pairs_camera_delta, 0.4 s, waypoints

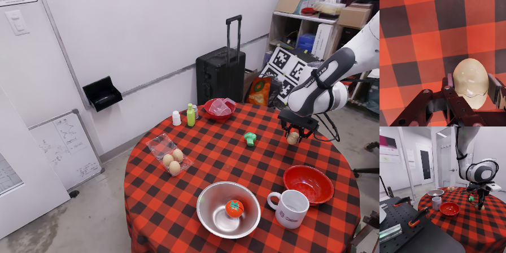R 447 53 1003, 4 77 64, -77 -38 51, 45. Camera 738, -5 -78 -62

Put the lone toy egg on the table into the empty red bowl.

position x=-25 y=+65 z=-169 rotation rx=-1.0 ry=+0.4 rz=-0.2 grip=-40
